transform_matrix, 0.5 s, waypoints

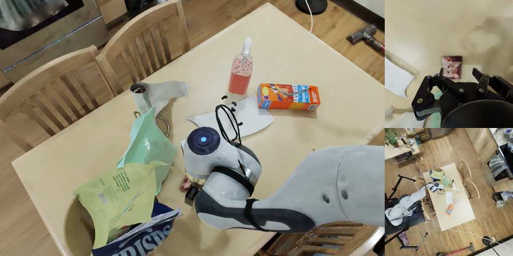R 663 231 53, -2 2 -100, -38 92 3, 88. Camera 499 395 918, 35 -29 -89, -64 -77 0
matrix: -0.923 -0.384 -0.025 0.663 -0.384 0.923 0.023 0.231 0.014 0.031 -0.999 0.053; gripper: 0.088

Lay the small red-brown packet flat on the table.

matrix: -0.913 -0.408 -0.009 0.687 -0.408 0.913 0.002 0.226 0.007 0.005 -1.000 0.009
